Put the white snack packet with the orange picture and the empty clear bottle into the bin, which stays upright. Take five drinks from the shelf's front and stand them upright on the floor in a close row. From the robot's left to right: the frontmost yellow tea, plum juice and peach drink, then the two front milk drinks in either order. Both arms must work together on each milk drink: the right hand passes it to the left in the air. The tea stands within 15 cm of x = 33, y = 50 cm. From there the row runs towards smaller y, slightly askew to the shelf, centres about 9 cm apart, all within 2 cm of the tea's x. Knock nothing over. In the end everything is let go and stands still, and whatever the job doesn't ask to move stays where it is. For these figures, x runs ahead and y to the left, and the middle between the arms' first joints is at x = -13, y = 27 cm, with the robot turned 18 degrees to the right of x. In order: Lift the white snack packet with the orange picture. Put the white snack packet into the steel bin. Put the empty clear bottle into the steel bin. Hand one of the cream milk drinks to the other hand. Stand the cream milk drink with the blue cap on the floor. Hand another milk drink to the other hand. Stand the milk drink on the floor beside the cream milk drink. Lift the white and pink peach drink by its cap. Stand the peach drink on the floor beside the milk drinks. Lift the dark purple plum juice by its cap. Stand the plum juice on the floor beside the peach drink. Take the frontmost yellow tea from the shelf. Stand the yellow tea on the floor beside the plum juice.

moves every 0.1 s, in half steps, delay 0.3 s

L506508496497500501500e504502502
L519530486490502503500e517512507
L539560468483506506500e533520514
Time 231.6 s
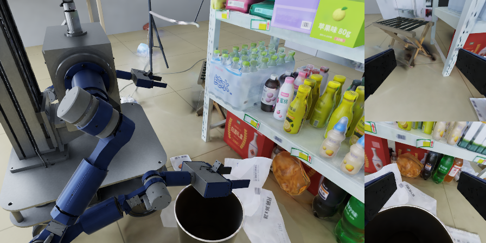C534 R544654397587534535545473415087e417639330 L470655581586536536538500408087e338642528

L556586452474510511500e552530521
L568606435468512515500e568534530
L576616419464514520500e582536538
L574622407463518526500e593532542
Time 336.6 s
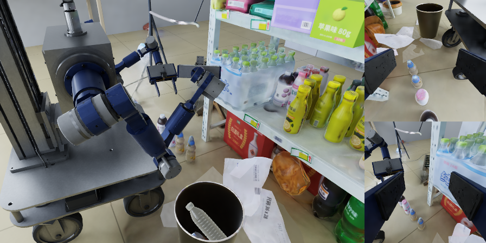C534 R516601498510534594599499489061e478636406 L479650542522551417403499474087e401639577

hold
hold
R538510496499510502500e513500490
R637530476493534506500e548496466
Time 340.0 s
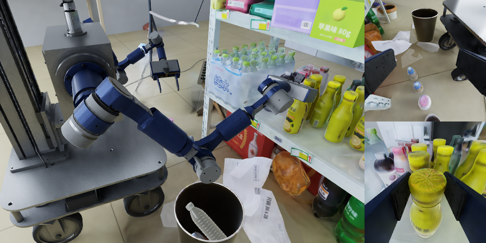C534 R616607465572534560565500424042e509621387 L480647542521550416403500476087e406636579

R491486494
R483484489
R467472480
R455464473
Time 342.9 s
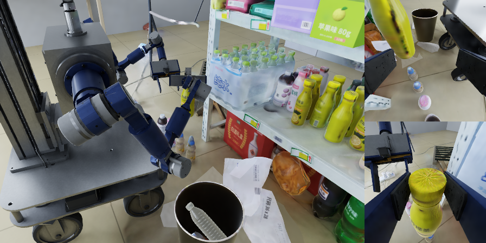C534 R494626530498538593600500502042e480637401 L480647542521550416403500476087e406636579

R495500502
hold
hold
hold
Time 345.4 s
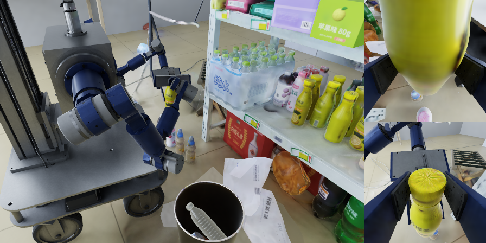C534 R483627535491535593600500509048e475638403 L483655530521550416403499476068e406641571

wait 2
R500494489 L495492507
R499488480 L490486515
R502476462 L478476532
R507466447 L469466546
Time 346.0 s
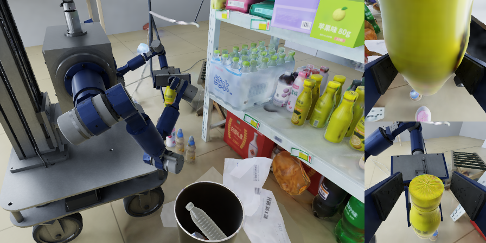C534 R482625534491534594600499510065e476638403 L482655530520551416403499476068e405640572

R509454426 L458452561502484501490
R509446413 L454444572502468501490
R510442407 L448442576500462500490
R509442409 L447444578500462500490
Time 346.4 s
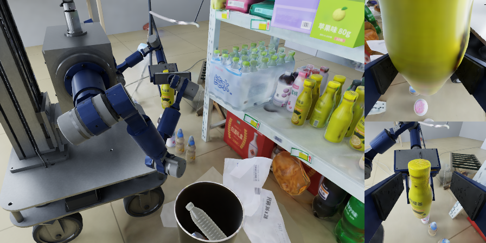C534 R483617523491534594600500510065e479639399 L476647540524551417404499471068e400640576

R509442409 L448442576500464500490
R509442409 L449444577500464500490
R507468447 L469468544501480498490
R505492489 L493496508
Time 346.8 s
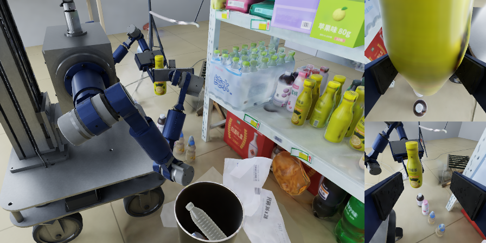C534 R485605503491534594600500510065e486638393 L465634556547551427416499445068e388640579

hold
hold
hold
L503502503e500500500
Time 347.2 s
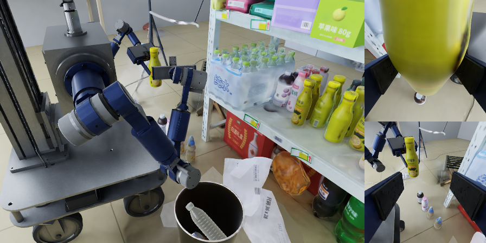C534 R486600496491534594600499510065e490637390 L462630562553551432421499438068e382639581

L510508513496496498490e497502497
L520518525493494495490e495506491
L526532537491494494490e494506489
L530546549490490492490e493508486
L529562557490488492490e490510483
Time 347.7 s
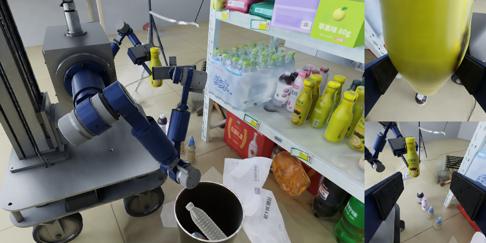C534 R486600496491534594600499510065e490637390 L464632564555548432423500437068e382640580

L527582561491486494490e488510482
L522602563493482495490e487512480
L509620562495482496490e486514477
L495636556498482499490e486512477
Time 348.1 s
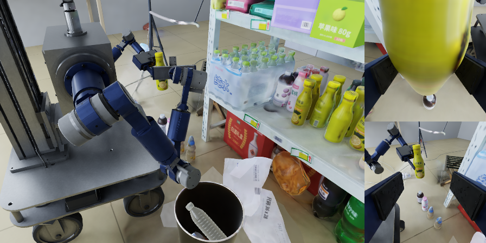C534 R486600496491534594600499510065e490637390 L470645576564540434428500430068e380642576

L482648544500482504490e486512477
L468656532501484507490e486510477
L455656521503486508490e485510479
L446648506504488510490e485508479
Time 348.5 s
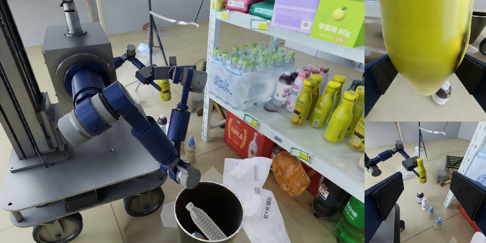C534 R486600496491534594600499510065e490637390 L470674588573539443438500421068e377644572

L440636493506492511490e489508480
L439622486504494510490e490506483
L447594483503498510490e492504488
L457570483503498510490e495502491
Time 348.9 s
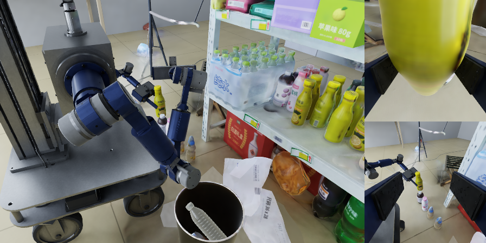C534 R486600496491534594600499510065e490637390 L459706591575546452445500416068e374646568

L476538490e496502494
L491512494e500500500
hold
hold
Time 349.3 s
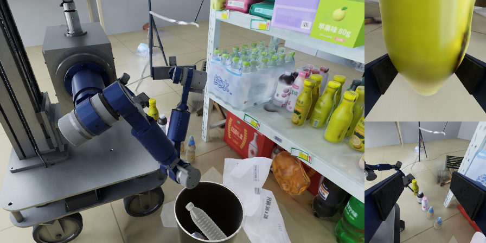C534 R486600496491534594600499510065e490637390 L450722587573551454447499415068e373647565

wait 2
L502508496
L505516493
L507518492
L507518494
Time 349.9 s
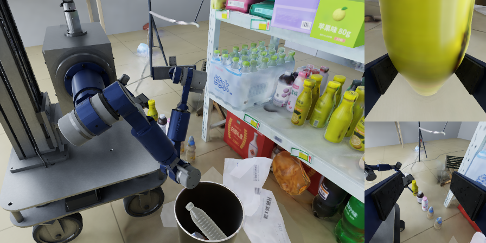C534 R486600496491534594600499510065e490637390 L450722587573551454447499415068e373647565

L507518494
L507518492
L507514494
L504510495
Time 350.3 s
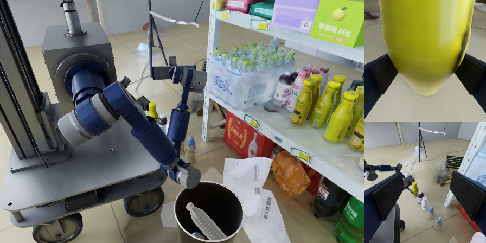C534 R486600496491534594600499510065e490637390 L451727586572551454447499415068e375647566

L503506499500500500519
L502502501500500500519
L500500500500500500512
hold
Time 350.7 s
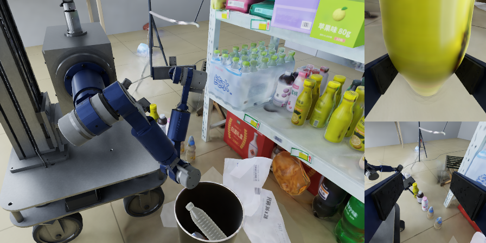C534 R486600496491534594600499510065e490637390 L452728585573550454447499415074e377647567

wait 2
L491494505
L483486510
L466474519
L455464525
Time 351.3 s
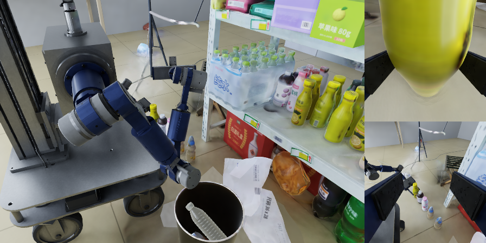C534 R486600496491534594600499510065e490637390 L452728585573550454447499415087e376647567

L449460531
L445456534
L443454535
L443456533
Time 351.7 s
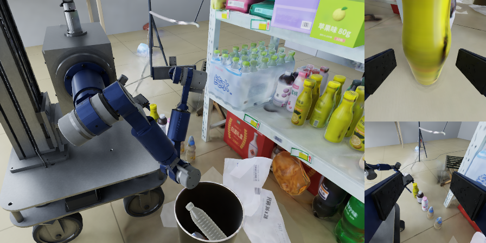C534 R486600496491534594600499510065e490637390 L444720590573550454447499415087e370646567

L466476519
L491496505
hold
hold
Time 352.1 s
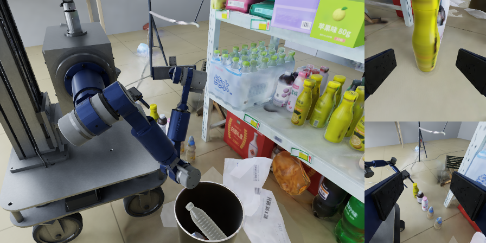C534 R486600496491534594600499510065e490637390 L434712597573550454447500415087e364644569

hold
hold
hold
hold
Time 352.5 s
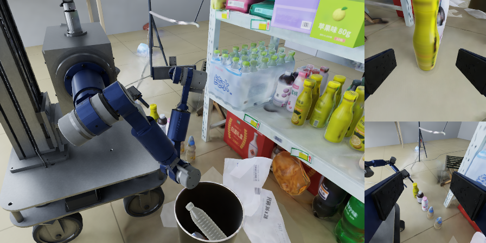C534 R486600496491534594600499510065e490637390 L434712597573550454447499415087e364644570

hold
hold
hold
hold
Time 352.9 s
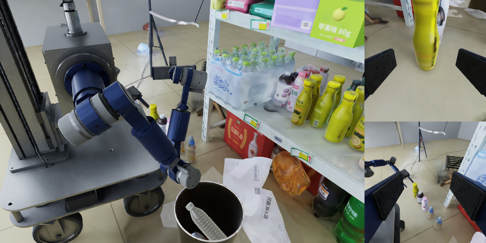C534 R486600496491534594600499510065e490637390 L434712597573550454447499415087e364644570

hold
hold
hold
hold
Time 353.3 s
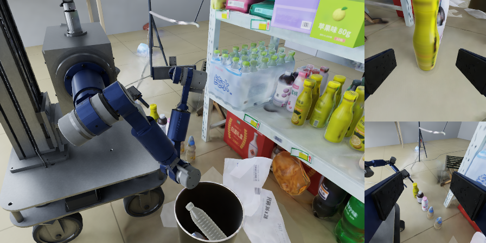C534 R486600496491534594600499510065e490637390 L434712597573550454447499415087e364644570

done
